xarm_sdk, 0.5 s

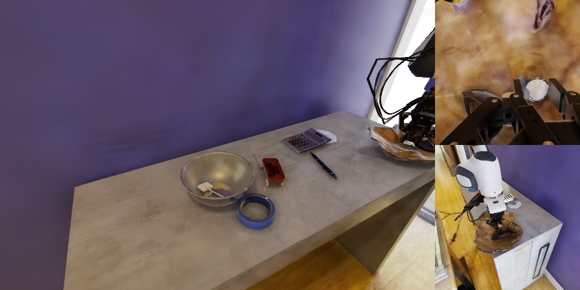R 361 -138 43, 6 9 -99, 86 51 10, 35. Camera 143 754 443, 74 -42 -53, -51 -86 -3
arm.set_servo_cartesian([361.0, -138.1, 42.8, 174.3, -2.5, 120.8])
arm.set_gripper_position(343)

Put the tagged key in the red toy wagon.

arm.set_servo_cartesian([382.9, -32.0, 110.5, 174.1, 0.8, 125.4])
arm.set_gripper_position(218)
